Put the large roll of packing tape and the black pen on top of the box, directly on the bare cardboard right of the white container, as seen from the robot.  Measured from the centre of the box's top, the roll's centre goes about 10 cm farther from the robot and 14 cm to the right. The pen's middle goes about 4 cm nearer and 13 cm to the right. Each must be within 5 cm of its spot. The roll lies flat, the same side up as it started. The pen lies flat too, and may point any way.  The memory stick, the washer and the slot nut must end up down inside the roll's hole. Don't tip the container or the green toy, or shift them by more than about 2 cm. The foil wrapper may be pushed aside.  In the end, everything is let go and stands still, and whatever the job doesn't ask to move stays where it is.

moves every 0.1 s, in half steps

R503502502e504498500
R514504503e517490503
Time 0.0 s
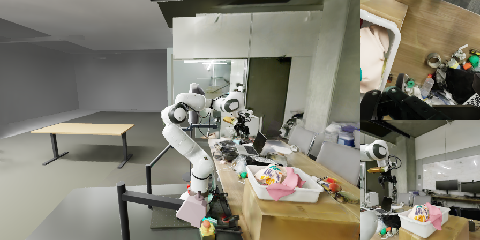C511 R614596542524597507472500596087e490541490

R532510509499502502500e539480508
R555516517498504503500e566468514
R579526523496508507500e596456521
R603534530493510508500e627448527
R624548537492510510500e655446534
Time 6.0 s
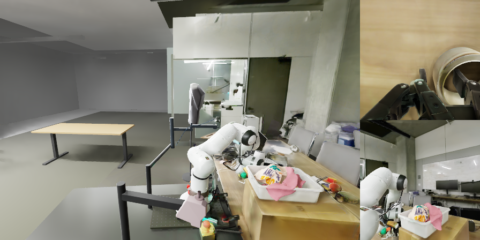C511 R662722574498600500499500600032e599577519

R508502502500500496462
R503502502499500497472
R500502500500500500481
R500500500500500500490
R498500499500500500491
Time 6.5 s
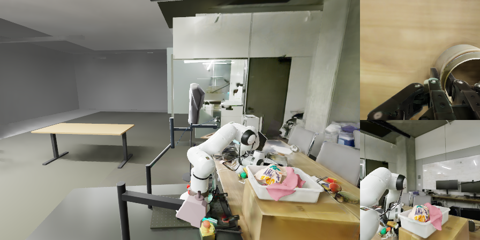C511 R663722574500600499498501600008e599576520

R498500499500500500491
R498470499
R498440499
R499392497
R497352494
R489326478
R479362472499500506491
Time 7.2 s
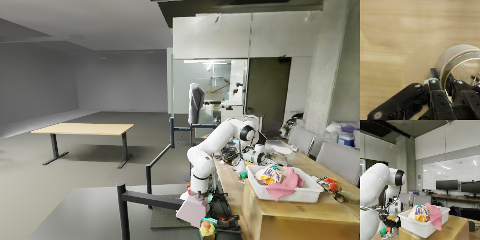C511 R667706576504600500500500600008e595569518

R478364458500500509491
R479368443500498509491
R486360430500498509491
R494348421500498509491
R494344416500498509491
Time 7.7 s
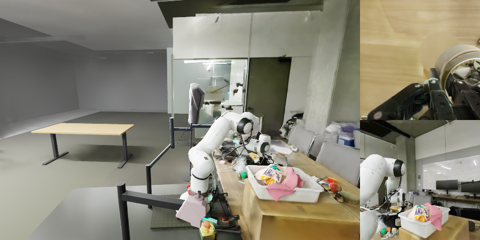C511 R671682567503600499502501600008e587556511

R495346415501498507491
R495350415501498507491
R493354414501498507491
R494358412502498508491
R498358414502498508491
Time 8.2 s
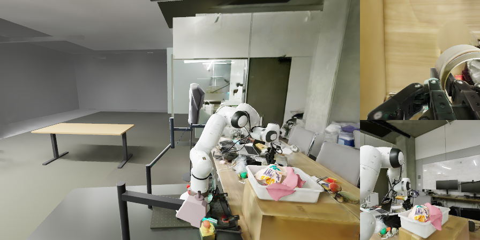C511 R677657551503600499505501600008e577546504

R504360415502498508491
R506362416503498506491
R507364417503498506491
R509366414503498506491
R508368411503498506491
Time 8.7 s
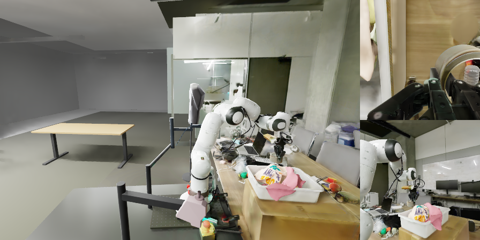C511 R682633535503600498508502600008e570541499

R508372408503498506491
R507374405505496507491
R506384398505496507491
R506392391505496507491
R503416396505496507491
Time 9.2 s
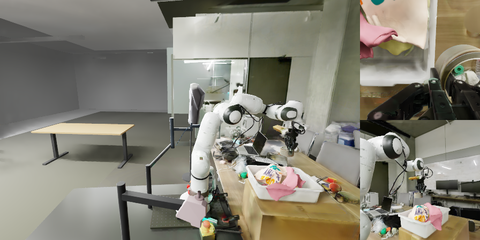C511 R687612514503600497510503599008e568539495

R500434406505496507491
R497450416508496507491
R493466446508496507491
R494474444508496507491
R497478436506494506491
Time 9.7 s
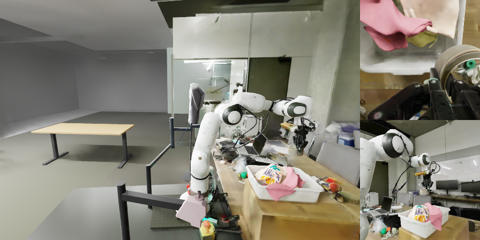C511 R688604498503600497512503599008e569539491

R501480425506494506491
R500484438506494506491
R500488434508496507491
R501490432508496507491
R503492421508494507491
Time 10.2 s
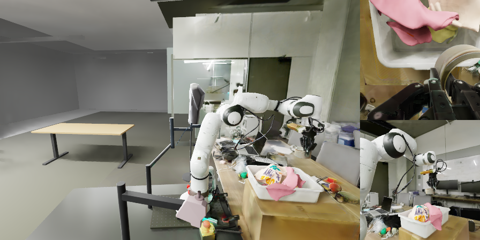C511 R690602483502600496513503599008e570540488

R502492439508494507491
R503496437508494507491
R503498433509494505491
R504500422507494504491
R502500439507494504491
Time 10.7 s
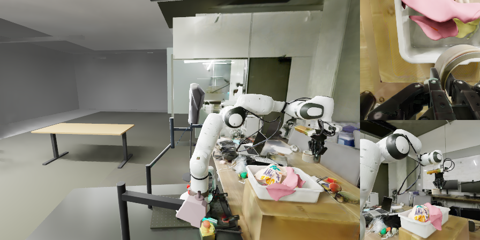C511 R691603468502600496514503599008e573542485

R501504436507494504491
R502508435509494505491
R503510424509496505491
R502508439507496504491
R501514436507494504491
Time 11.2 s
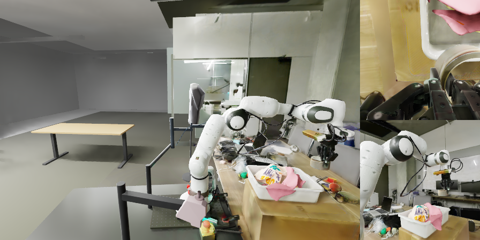C511 R692606454501600496515504599008e576545480

R502518435508494502491
R502524426508494502491
R504518440508494502491
R506526439509494500491
R508534440507494499491
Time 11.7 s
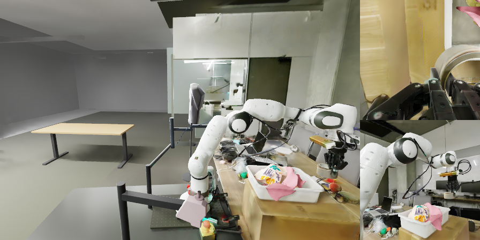C511 R692611441499600497515504599008e579548476

R509542434507494499491
R509534448508494498491
R509544450508494498491
R507552454508492498491
R507564454508492498491
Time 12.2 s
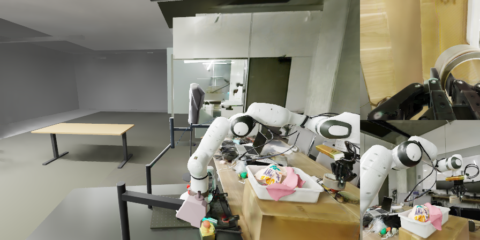C511 R693620430499600497515503599008e582551472

R505550466508494498491
R503562479506494497491
R500570491506494497491
R496584500506494497491
R492568502507494499491
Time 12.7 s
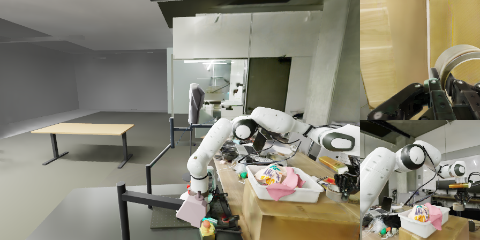C511 R695634426499600497515503599008e584554470

R489572503507494499491
R490568501507494499491
R492568502505494498491
R492564502505494498491
R492542502505496498491
